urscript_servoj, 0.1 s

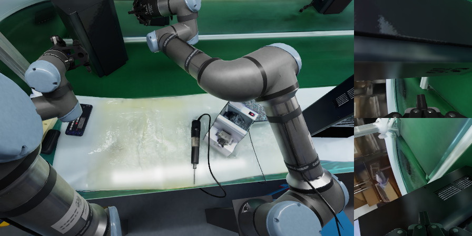R joints -66 -151 -49 -10 125 91, 888 89 232, 42 81 -40, -47 -18 -86, 1. L joints -76 -112 -121 26 86 86, 694 342 215, 88 14 -46, -44 -17 -88, 1. Camera 77 0 753, 44 -10 -89, -11 -99 5
servoj([-1.1500, -2.6271, -0.8469, -0.1808, 2.1794, 1.5950]) # right
rq_move(253) # right
servoj([-1.3314, -1.9531, -2.1186, 0.4520, 1.4975, 1.5046]) # left
rq_move(253) # left

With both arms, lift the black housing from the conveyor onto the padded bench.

servoj([-1.1459, -2.6407, -0.8267, -0.1831, 2.1754, 1.5993]) # right
rq_move(254) # right
servoj([-1.3343, -1.9684, -2.1028, 0.4542, 1.4988, 1.5040]) # left
rq_move(255) # left
